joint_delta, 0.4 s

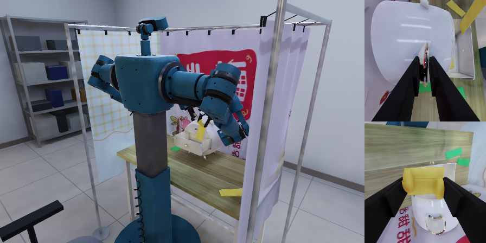R joints 145 -98 46 111 66 -123 100, 319 -101 300, -7 35 -93, 14 93 34, 49. L joints 34 94 -49 -87 -58 100 25, 462 73 266, 0 -53 -85, -100 -1 1, 12. Camera -692 -782 750, 72 60 -34, 64 -77 0

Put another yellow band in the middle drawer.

R488490454488472512479495 L499498498501500500500495
